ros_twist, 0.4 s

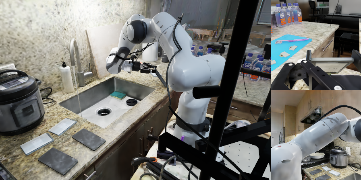R 344 -451 123, -93 -35 -11, -35 94 -1, 75. Camera -89 639 577, 42 -78 -47, -88 -48 0

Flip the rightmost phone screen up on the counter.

twist: {linear: {x: 0.041, y: -0.010, z: -0.037}, angular: {x: 0.19, y: -0.65, z: -0.27}}
gripper: {position: 0.061}
